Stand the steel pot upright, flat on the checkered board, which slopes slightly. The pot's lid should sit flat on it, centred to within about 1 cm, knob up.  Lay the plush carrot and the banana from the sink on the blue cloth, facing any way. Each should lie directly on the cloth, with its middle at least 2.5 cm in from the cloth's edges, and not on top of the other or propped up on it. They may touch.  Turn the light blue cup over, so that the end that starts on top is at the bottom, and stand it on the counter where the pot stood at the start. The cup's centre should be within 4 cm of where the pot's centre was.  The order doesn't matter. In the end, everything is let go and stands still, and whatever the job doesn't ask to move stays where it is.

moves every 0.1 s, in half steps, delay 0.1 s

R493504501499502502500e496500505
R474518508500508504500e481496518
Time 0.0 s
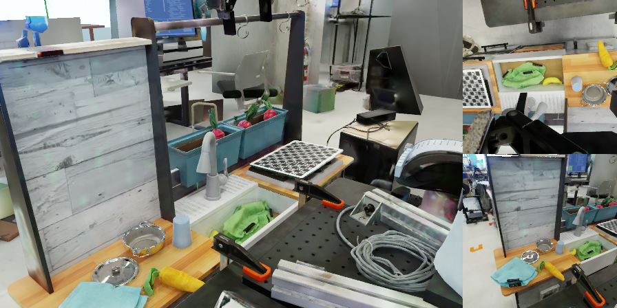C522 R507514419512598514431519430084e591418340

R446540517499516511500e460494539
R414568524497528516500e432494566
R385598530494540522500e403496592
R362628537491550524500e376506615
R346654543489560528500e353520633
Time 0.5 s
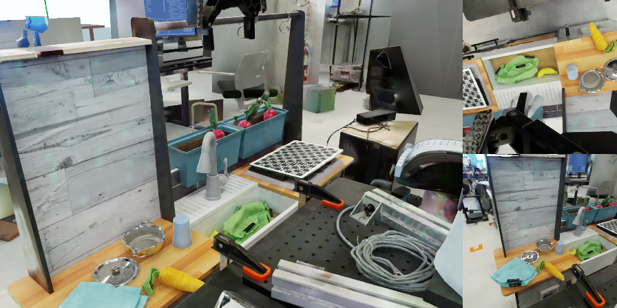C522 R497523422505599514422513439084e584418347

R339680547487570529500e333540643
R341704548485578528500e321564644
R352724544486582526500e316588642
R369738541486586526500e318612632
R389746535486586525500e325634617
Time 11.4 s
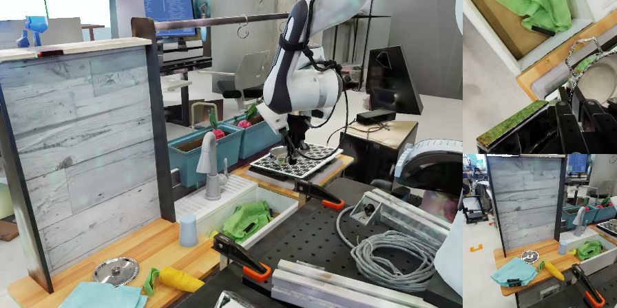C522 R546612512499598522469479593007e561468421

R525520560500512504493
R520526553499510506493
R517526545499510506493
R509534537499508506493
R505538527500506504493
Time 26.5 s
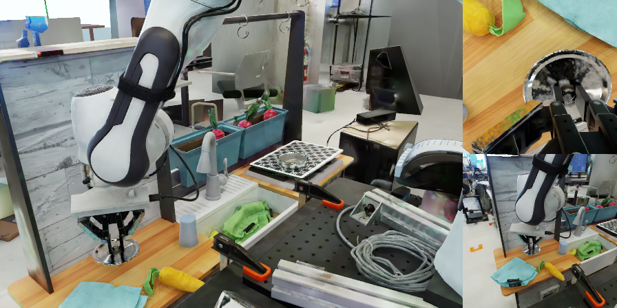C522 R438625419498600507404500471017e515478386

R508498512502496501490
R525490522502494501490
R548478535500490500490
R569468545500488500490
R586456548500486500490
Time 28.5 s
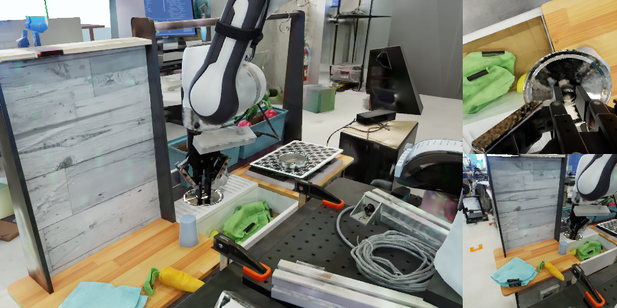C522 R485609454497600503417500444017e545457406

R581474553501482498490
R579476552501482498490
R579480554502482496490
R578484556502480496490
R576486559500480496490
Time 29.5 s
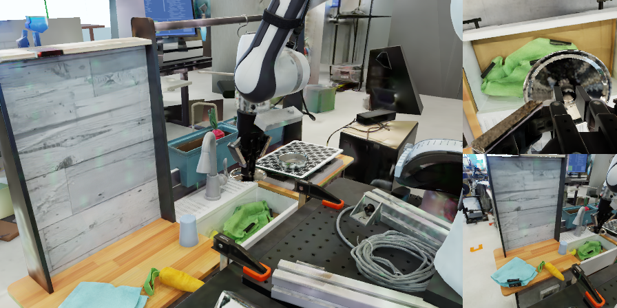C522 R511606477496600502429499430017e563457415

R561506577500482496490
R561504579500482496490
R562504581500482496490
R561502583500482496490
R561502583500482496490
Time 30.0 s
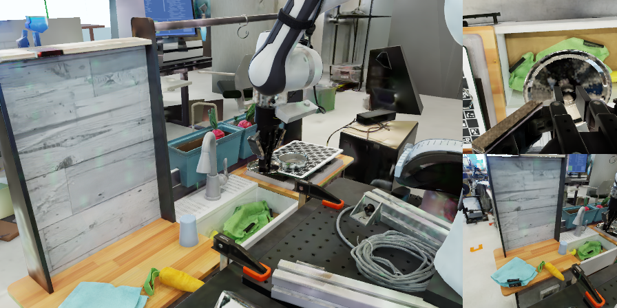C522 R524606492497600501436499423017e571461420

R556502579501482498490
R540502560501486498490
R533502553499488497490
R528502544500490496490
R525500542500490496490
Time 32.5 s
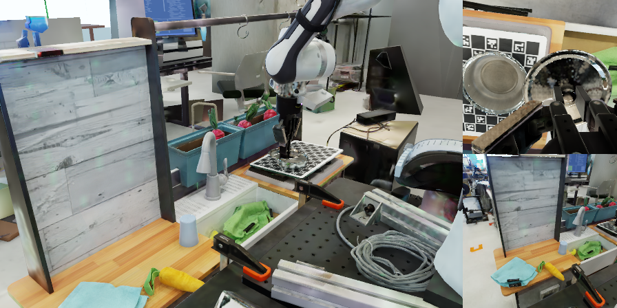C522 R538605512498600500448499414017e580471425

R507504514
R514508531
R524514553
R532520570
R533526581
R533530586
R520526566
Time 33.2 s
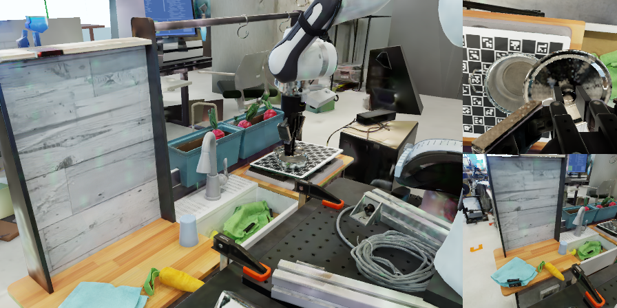C522 R545607522499600500446499416017e581479428

R514528560
R508526554
R504524548
R497526540
R490528531
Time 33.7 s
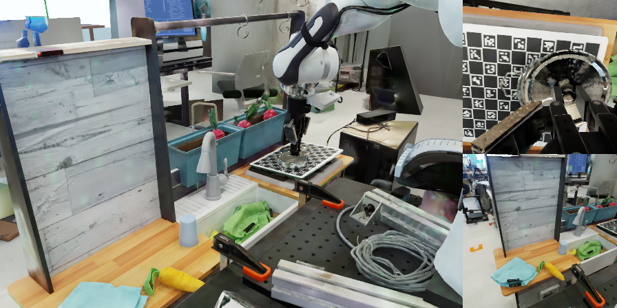C522 R550611531500600500446500416017e581490430

R484528521
R483526514
R480524510
R481518507
R482516505
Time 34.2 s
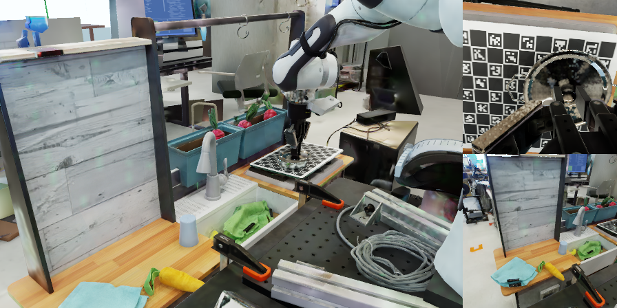C522 R550616533499600500446500416017e580496430

R482516505
R485512504
R485508504
R484508501
R485508500
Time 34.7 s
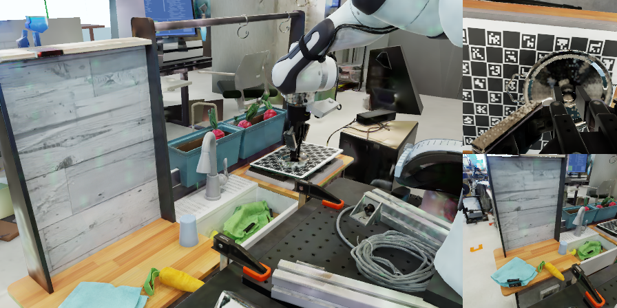C522 R550617533499600500446500416017e579499430

R485508500
R485508500
R487508500
R494506499
R496506498
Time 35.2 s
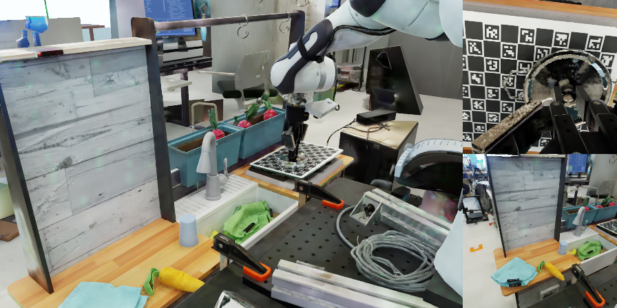C522 R548617534498600500448499415017e578499430

R499506497
R500506496
R500506496
R500506496
R500506496
R500506496
R500504496
R500504496
R500504496
R500504496500500500519
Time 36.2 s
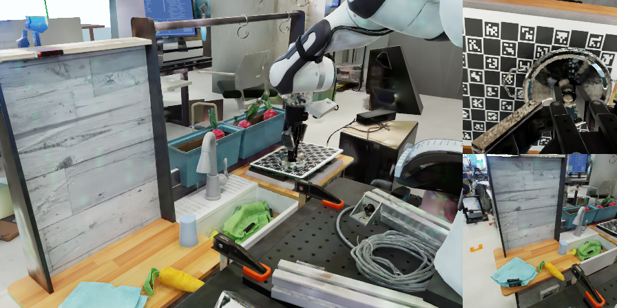C522 R548617534498600500448499415017e578500430

R500504496500500500519
R500504496500500500519
R503500499501500498511
R507482499
R509462500
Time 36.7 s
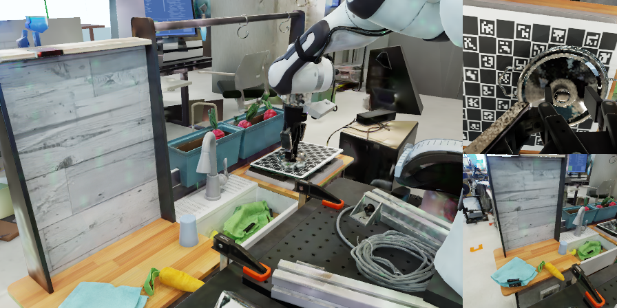C522 R547618533498600500448499414036e577499430

R500446485504494495538
R492430470506486492538
R478436448509474484535
R472446427512464479526
R468462412514458475518
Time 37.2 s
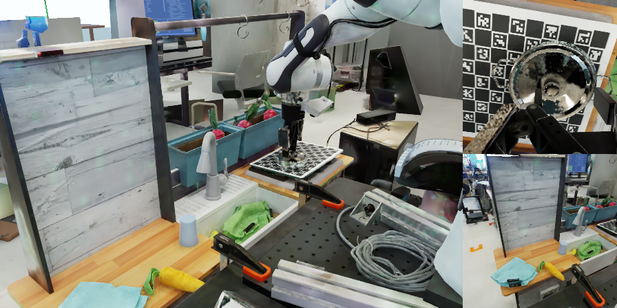C522 R543615530501600502456503410064e576492429

R466474403514458474510
R467476399516458474500
R468474402516460474500
R467472403517460477500
R467468405517460477500
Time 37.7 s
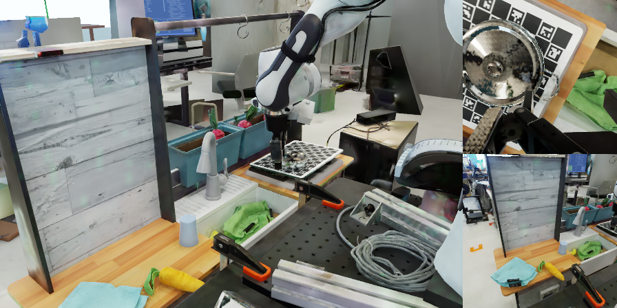C522 R535618514514598511483514402074e568480426

R464468406516460479500
R460468406516458479500
R457468407516458479500
R454470408517458482500
R452470409517460482500
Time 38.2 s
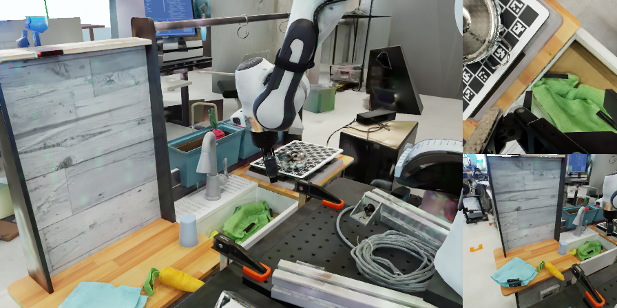C522 R528620501523595523510521403074e556474421

R450472408516460483500
R447472409514460484500
R447474409514458484500
R447474409514458484500
R445474409514458484500
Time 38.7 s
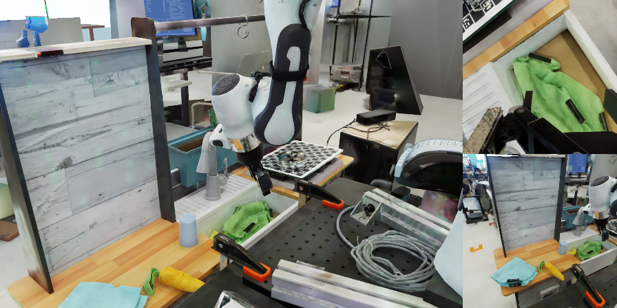C522 R518622485528588539541526412074e540470410

R443476408513458486500
R443476410511460485500
R444476410511460485500
R445476413512460484500
R445474415515460483500
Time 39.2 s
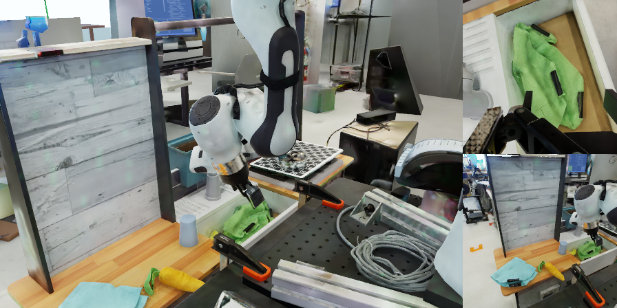C522 R508623470526582552566524429074e527469399

R444474417515458483500
R441476418515458483500
R440476420514458484500
R438478421514458484500
R438480421512458484500
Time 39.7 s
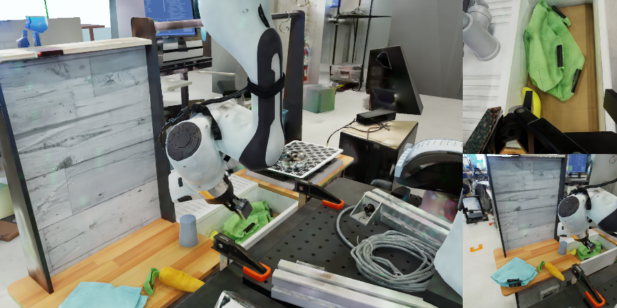C522 R498622457522574563583519448074e519469388

R435482421512458484500
R433484421512456484500
R430486422511454481500
R432488427510456483500
R449488443507466485500
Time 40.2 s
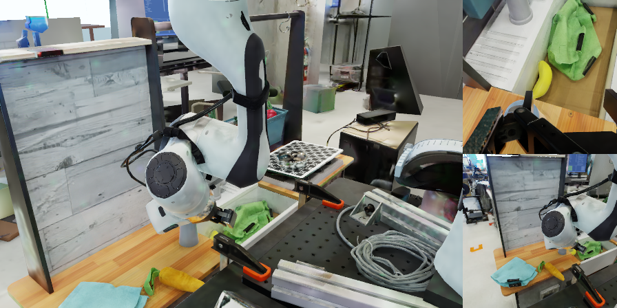C522 R486621445513567573595511472074e513470376

R455488450505472489500
R460490457504474491500
R461492460503476493500
R462492463503478493500
R467492467503482495500
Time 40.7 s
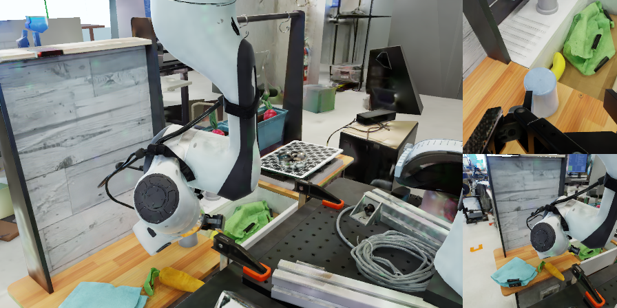C522 R479621437507562578599503488074e510471369

R467492471502484496500
R468492474501484498500
R467492476501484498500
R467492476501484498500
R468494474501486498500
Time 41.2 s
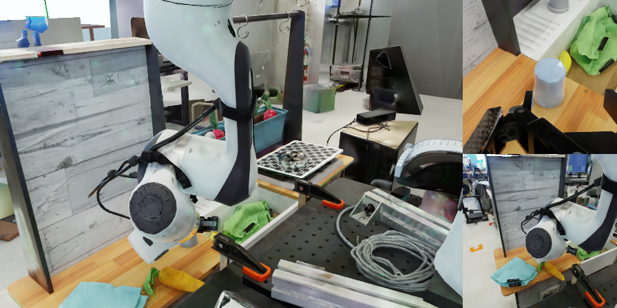C522 R476620435504560580600500495074e509471366

R472494476500488500500
R476496480499490502500
R479496484499492502500
R482494487498494504500
R482494487498494504500
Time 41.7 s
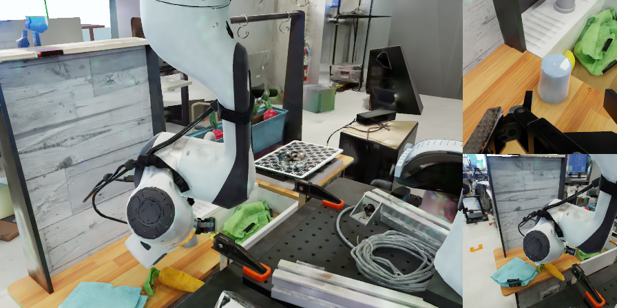C522 R475620433503560580600498498074e509472365

R482494487498494504500
R485494489
R493494492
R497494497
R502494501
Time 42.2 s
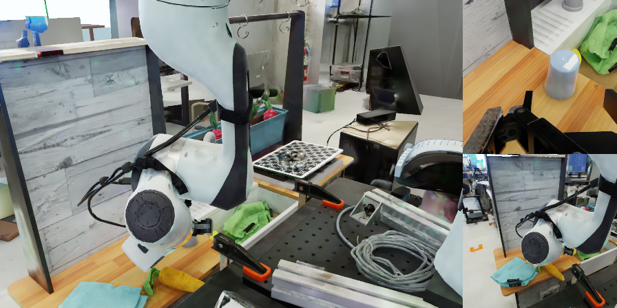C522 R472620432500560580600499501074e509472365

R504494502
R504494500
R506496496
R505498494
R505500494
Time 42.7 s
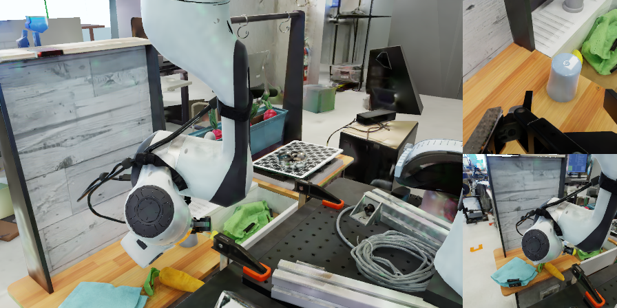C522 R472620432500560580600500500074e510471366

R506500496
R503498497
hold
hold
hold
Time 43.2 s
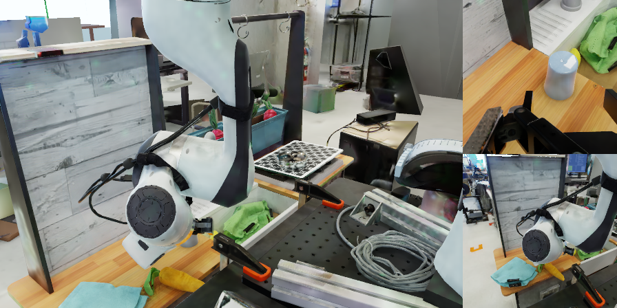C522 R473620432500561580600500500074e510471366

hold
hold
hold
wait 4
R503512517
R504524530
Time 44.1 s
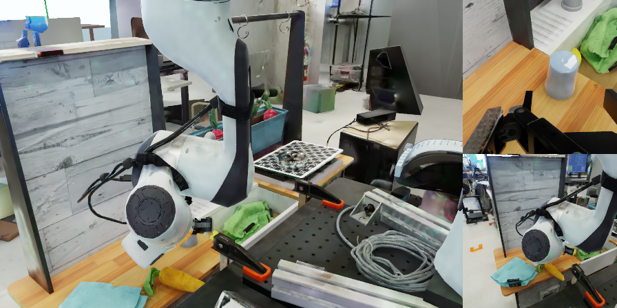C522 R472619432500560580600500500074e510471366

R502540547
R500556557
R494564557
R488568554
R486564544
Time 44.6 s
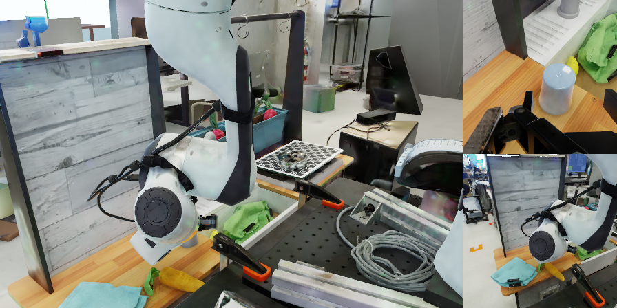C522 R475622439501559581600499499074e509474368

R483560536
R483552527
R483548523
R484542519
R485540517
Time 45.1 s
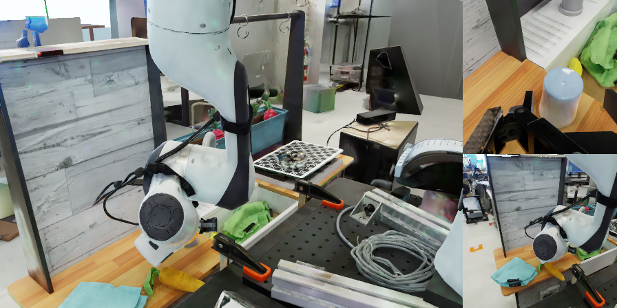C522 R475627444501559581600499499074e508480371

R486536516495498502500
R487534514495498502500
R488534512495498502500
R489532510495498502500
R490530508495498502460
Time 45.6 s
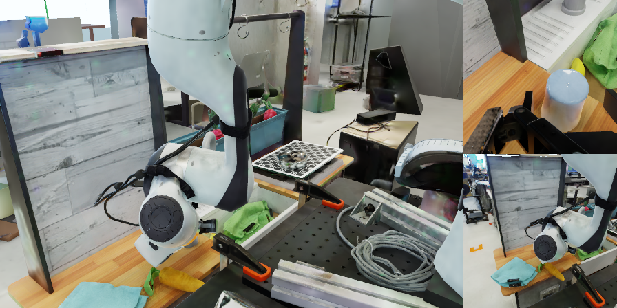C522 R474629446501558581600499499074e508482372

R491528505495498502460
R489526504495498502460
R492522503496498500460
R495516502497500501460
R496510498497500501460
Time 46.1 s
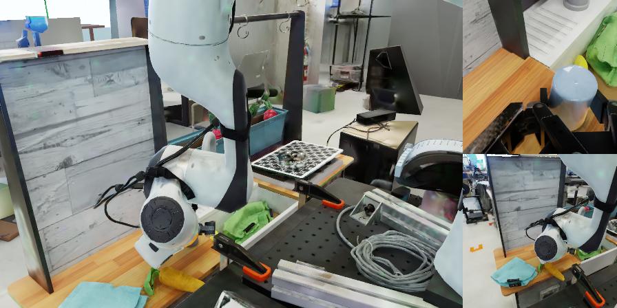C522 R473630446500559580600500500045e508483373

R497510497497500501460
R498510495497500501460
R497492497
R497474497
R497460497
R498446499
R504452495
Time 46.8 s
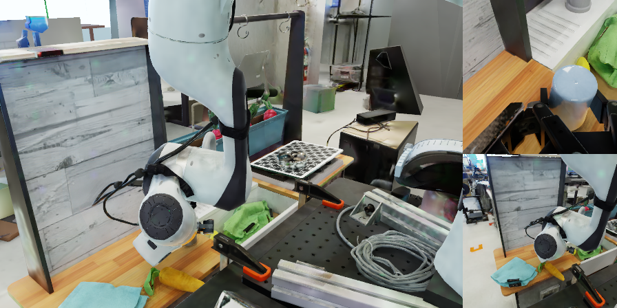C522 R472628447499560580600501500045e508482373

R508462493
R511474490
R512482488498498495490
R512486488498498495490
R510486489498498495490
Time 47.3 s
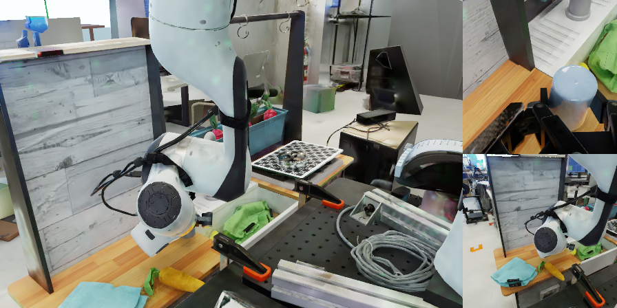C522 R472625447500560580600502499045e509479373

R507486490
R503488493
R502492496
hold
hold
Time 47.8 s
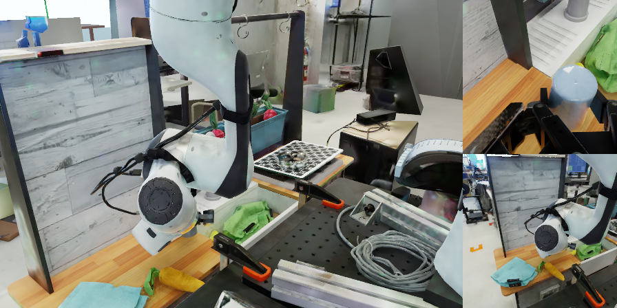C522 R473623446500560580600500500045e509477372

R501504503
R501504503
R499504502
R499504502
R499504502
R499504502
R499504502
R499504502
R498496495491504505490
R499490488481508507490
R497476483470512513490
R498460481461516517490
